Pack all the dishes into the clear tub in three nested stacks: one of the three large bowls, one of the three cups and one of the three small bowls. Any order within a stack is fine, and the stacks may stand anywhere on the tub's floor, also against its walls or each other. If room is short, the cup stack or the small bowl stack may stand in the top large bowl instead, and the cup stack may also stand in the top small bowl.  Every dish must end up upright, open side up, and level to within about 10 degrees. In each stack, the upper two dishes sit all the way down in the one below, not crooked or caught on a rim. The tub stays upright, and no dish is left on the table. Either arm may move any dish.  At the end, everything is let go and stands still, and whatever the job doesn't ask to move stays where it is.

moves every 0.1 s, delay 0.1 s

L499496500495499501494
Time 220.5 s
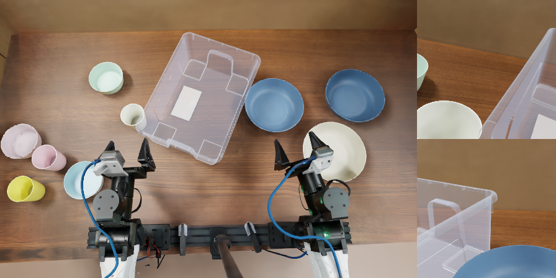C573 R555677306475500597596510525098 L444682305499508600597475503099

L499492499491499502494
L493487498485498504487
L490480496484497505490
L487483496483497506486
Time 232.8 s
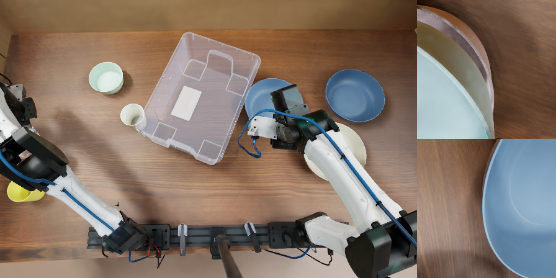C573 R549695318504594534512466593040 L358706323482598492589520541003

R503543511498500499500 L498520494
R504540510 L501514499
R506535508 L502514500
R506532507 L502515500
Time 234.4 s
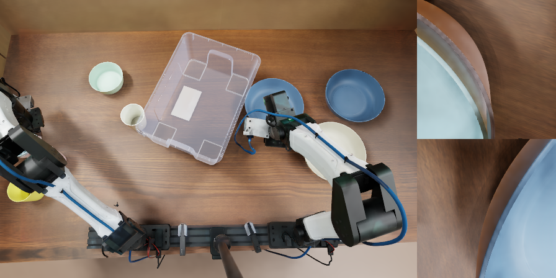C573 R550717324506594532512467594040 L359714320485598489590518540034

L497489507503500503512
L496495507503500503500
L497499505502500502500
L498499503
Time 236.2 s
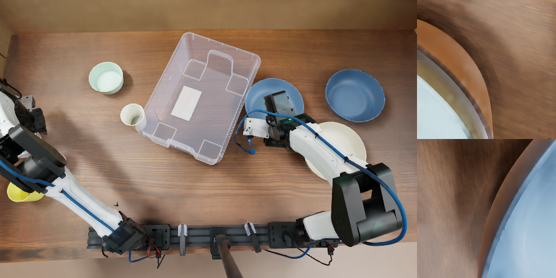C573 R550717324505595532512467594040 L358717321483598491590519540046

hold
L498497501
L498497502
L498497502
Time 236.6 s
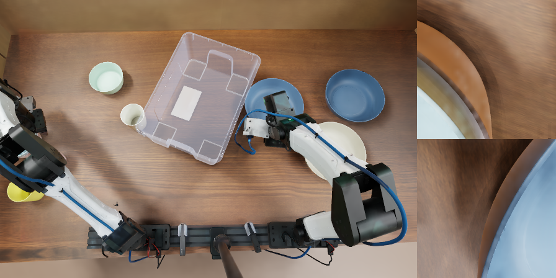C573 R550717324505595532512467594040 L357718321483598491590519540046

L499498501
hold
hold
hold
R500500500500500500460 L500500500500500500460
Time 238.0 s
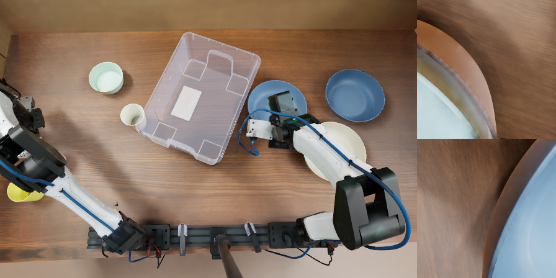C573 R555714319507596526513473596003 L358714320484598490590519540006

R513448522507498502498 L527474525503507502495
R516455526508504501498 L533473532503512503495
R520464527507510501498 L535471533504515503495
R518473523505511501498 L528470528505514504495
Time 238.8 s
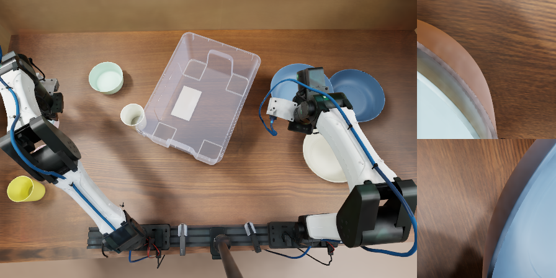C573 R567700329510596528530470591003 L376709334484598492597517515006

R524487521503521499498 L532465528506518503495
R522488520503519498498 L528467526506516503495
R524489520503520498498 L531469527505518503495
R525488520503521498498 L533468527505519502495
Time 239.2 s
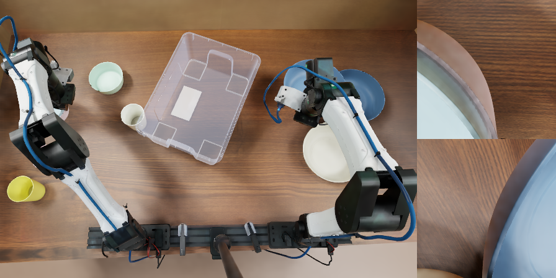C573 R573698334515596525545471584003 L385704341482598496598518500006

R523488519503519498498 L529472525505517502495
R525488519503520498498 L533476526504518502495
R526488520503521498498 L535480526503519501495
R524489520504520498498 L531484524503517501495
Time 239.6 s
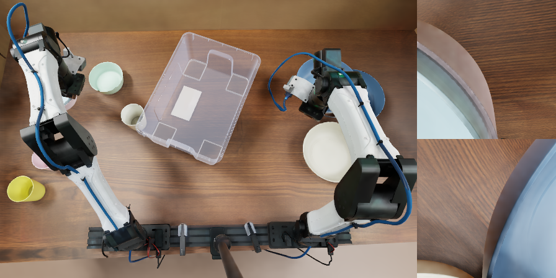C573 R580697338519596522560471575003 L394696348481598503597520484006

R525490520503521497498 L533490525503517501495
R527489520503522497498 L535493525504518502495
R524490519503520497498 L531494521504516502495
R526491518503521497498 L534493523505517502495
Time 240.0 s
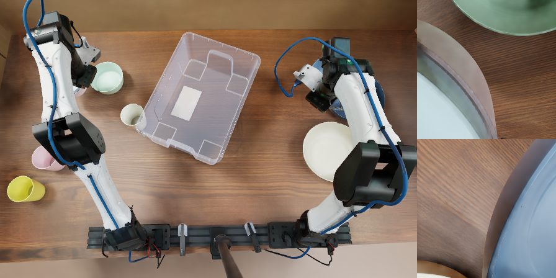C573 R587696343524596518573471562003 L403694356480598509592522469006

R526491518503521497498 L533492522505517502495
R525491518504519497498 L531492520505516502495
R522495515503518497498 L527499517503515501495
R518498513503517497498 L522505514502514501495
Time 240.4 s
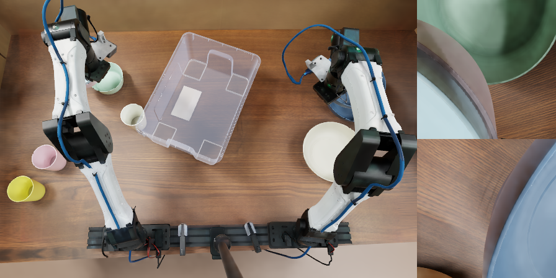C573 R593695346526596513582470549003 L411694361480597515587524456006

R516500512502516497498 L517510511500512500495
R515500510502514497498 L517514507498511500495
R513498509502511496498 L516514505497509500495
R510499507502508496498 L514514503497507499495
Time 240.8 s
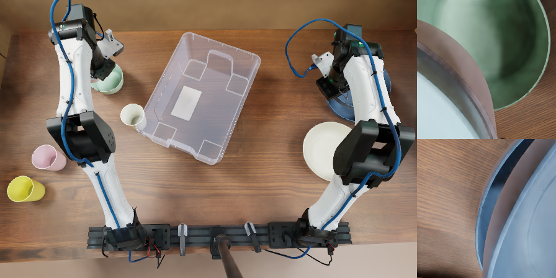C573 R596697349528596510587471539003 L413695364481597518582526449006

R508501506502507496498 L511513502497506499495
R507503505502506496498 L509513501498505499495
R506505505502505496498 L509513501498504499495
R506508503501505497498 L509514500497504499495
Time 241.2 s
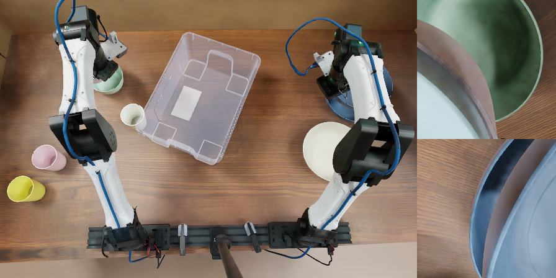C573 R597697350529595511588469535003 L414698365482597517581524446006

R505509500499504497498 L509511500498503499495
R505507499499504497498 L508510500498503499495
R505505500499503497498 L508507500498503499495
R505504500499503497498 L508506500499503500495
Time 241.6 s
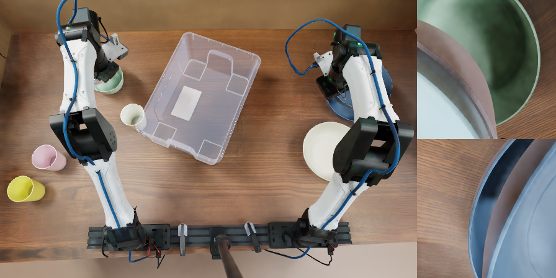C573 R597699350529595511589469534003 L414699365483597516580524445006

R505504500499503497498 L508506500
R505504500499503497498 L508505500
R504503501499502497498 L508501500
R503501501 L506498502
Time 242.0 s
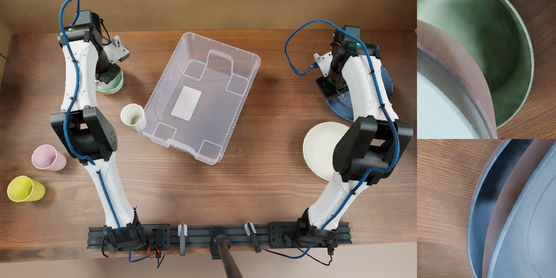C573 R597700350531595509589468532003 L415701364483597515579523444006

R502499501 L503498501
R501497502 L500498500
R500497502 L500498500
R499498502 L499497500
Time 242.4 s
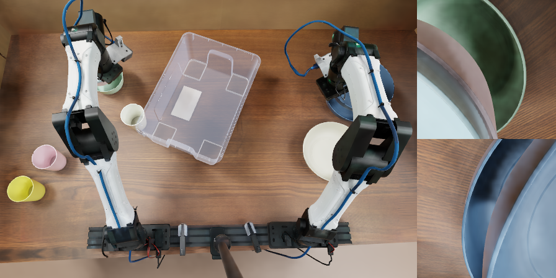C573 R598700349532594508589467532003 L416702364483597515579522443006

R499498502 L499496500
R499498502 L499496500
R500498502 L500496500
R500498502 L500496500
R500498502 L500496500
R500498501 L500496500
L500496500
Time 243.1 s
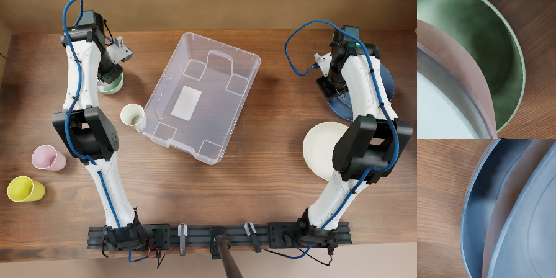C573 R598700350532594509589467532003 L416702364483597515579522443006

L499496500
L500496500
R504509497 L506504502499499499495
R508518494 L512512504498499499495
R508530490 L512522504496499499495
R505536485496500501498 L510531504495499499495
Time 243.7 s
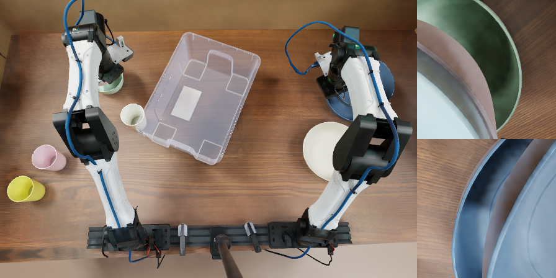C573 R600704351533594512589465530003 L418702365483597515578522442006

R501530489497499501498 L504537503495498499495
R499526490496499501498 L501540502495498499495
R499523490496499501498 L501541497494498499495
R499525490496499501498 L501541496494498499495
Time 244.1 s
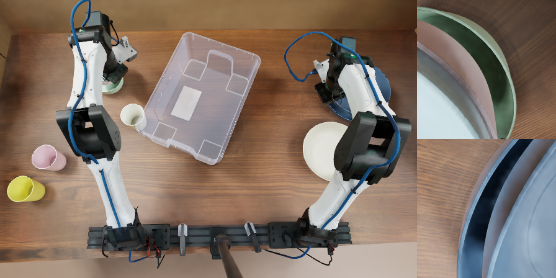C573 R601710351533593513589465529003 L419706367483597516578523443006

R499521489496499502498 L501535495494499499495
R499518489495498502498 L501528496494499499495
R499514490495498502498 L501523497495499499495
R498514490496498502498 L501522497495499499495
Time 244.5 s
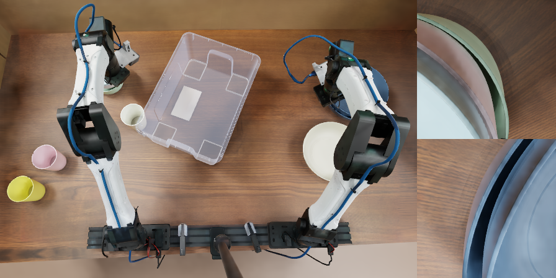C573 R601712351533593513589464529003 L419710366483597515579522442006

R498513490496499502498 L501522497495499499495
R498513490495499502498 L501522497495499499495
R496506490496499502498 L501515497496499499495
R495497493497499501498 L502504497497499499495
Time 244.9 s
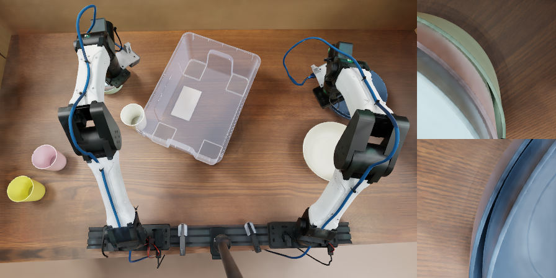C573 R601714350533594511589465530003 L420714366484598512579520442006

R491490492498499501520 L504489497499499499517
R488483492499499501520 L505480498501499500517
R488481495500500502535 L505481502502499500536
R488479502504500501523 L505484503503500500525
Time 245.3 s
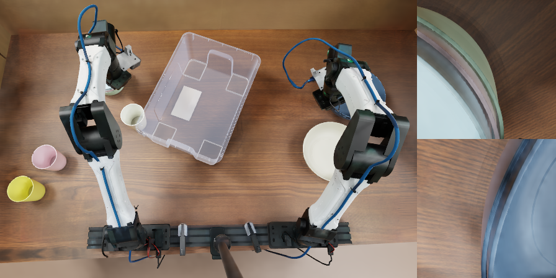C573 R600714345532594505589468533034 L421713363485598508579517442034

R491482507506500501522 L501494506504500500512
R494486509507500500512 L498504506503500500500
R496486508507501501506 L498506503
R497491508506501501500 L497509500
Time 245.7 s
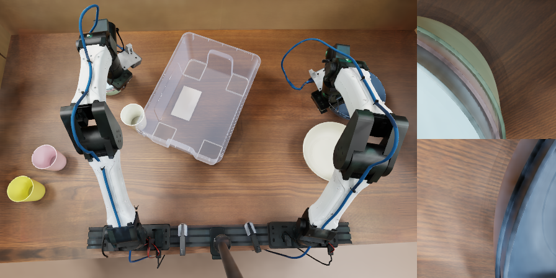C573 R599714346532594505589468533056 L421713365484598511579519442046

R498495506505501501500 L496512500
R499498505505501501500 L494513501
R498500503503500501500 L494514499
R499501501502500501488 L496513498
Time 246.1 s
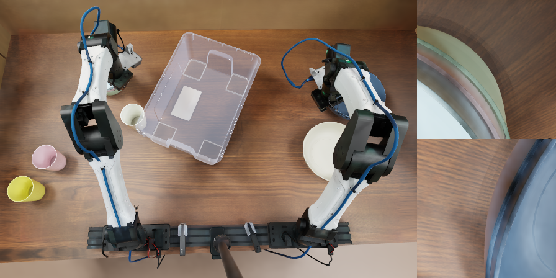C573 R600715347533594508588467532056 L421715367484598513579521443046

R501502503502500501488 L497511497
R503504502501500501494 L497508497
R504506501 L497508497
R502507501 L497508497
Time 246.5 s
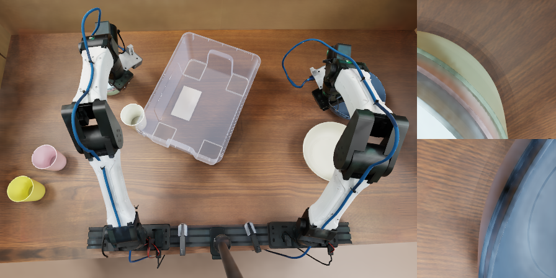C573 R601715348533594510588466532045 L420716367484598513579520443046

R500506500 L497508497
R498504500 L497506497
R498503500 L497504498
R498503500 L497501498
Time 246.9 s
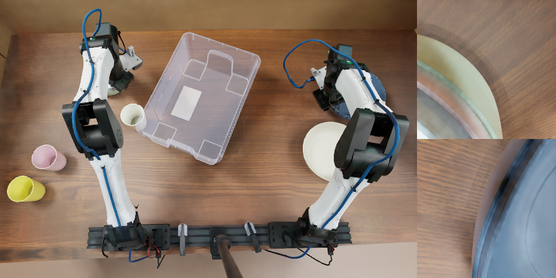C573 R601716348533594509588466532045 L420718366485598511579519442046

R498503500 L498501499
R498503499
R499502499
hold
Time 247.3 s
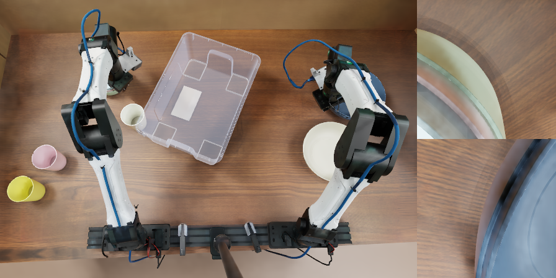C573 R601716348532594509589467532045 L420718366485598511579519442046

hold
hold
R500501500500501500460 L500500500500500500460
R500501500500501500460 L500500500500500500460
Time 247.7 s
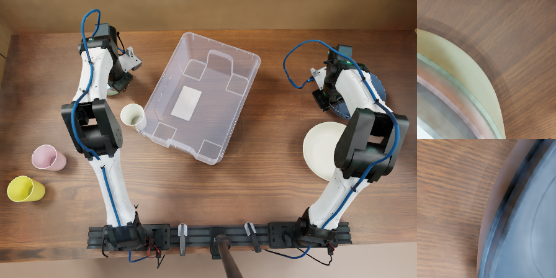C573 R601716348532594509589467532020 L420718366485598511579519442023

R500500500501501500481 L500500500500500500478
R500500500501500500495 L500500500500499500492
R500500500500500500495 L500500500500499500492
R500500500500500500495 L500500500500499501492
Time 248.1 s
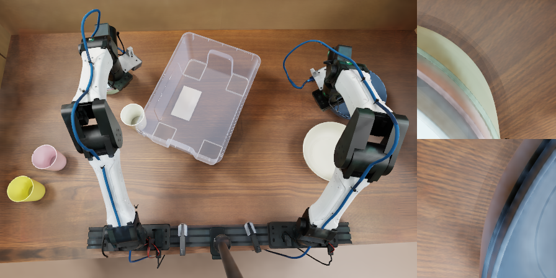C573 R601717348532594509589467532006 L420718366485598511579519442010

R500490500 L500486500
R500481500 L500471500
R500465501 L500449503505498501492
R501450504 L499430510513497503492
R502438509506505498495 L504419508517495503492
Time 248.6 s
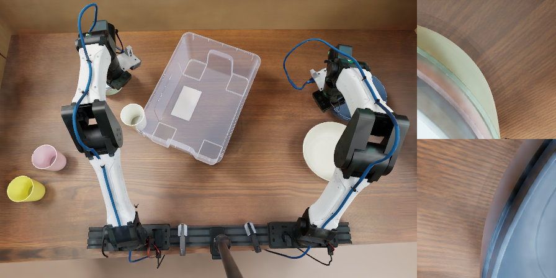C573 R599714344529596501590472535006 L420712364485599508579516442010

R505445515510506496495 L504428506515496503492
R504442513511510495495 L507416504518495503492
R501446504509512495495 L515421499516495503492
R499446503509513495495 L524425492514496502492
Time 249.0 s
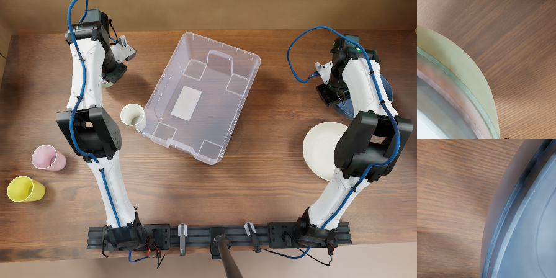C573 R599704344528596499592474528006 L421698363485598513582520447010

R499448502510514494495 L530429490513496502492
R499455504510510494495 L522443494511497502492
R497458501510510493495 L523452490509496502492
R494459495509511493495 L526457486507495502492
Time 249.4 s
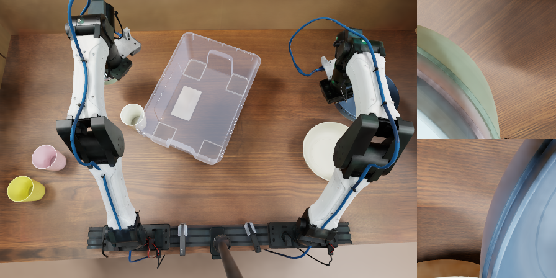C573 R598700342527596496595474517006 L429688360485598516583521449010

R491456491510512493495 L534456479506495502492
R495457496511510492495 L527460483507496502492
R494461492510510492495 L527464482507496501492
R493469486508511493495 L527469477506495501492
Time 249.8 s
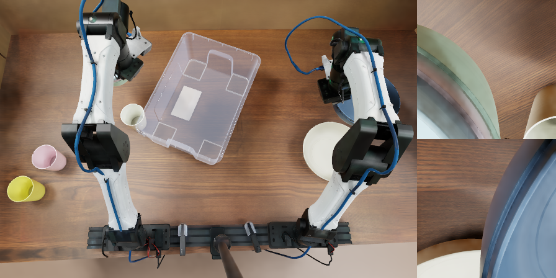C573 R595695339528596495596472507006 L438683355485598515584521450010

R490473481506512493495 L533471473505495501492
R494474486506510493495 L527471480507496501492
R494476486507510493495 L526471480507495501492
R493479484507511493495 L527472477507494501492
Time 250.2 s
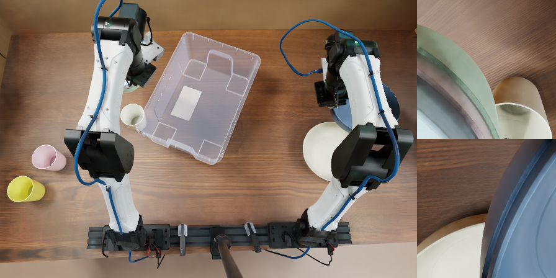C573 R591694334528596492596471497006 L448681348485598514586519452010

R490480480506512493495 L533472474507494501492
R494479487506509493495 L525473480507495501492
R495480486506510494495 L524473479507495500492
R494482484506511494495 L525474476507494500492
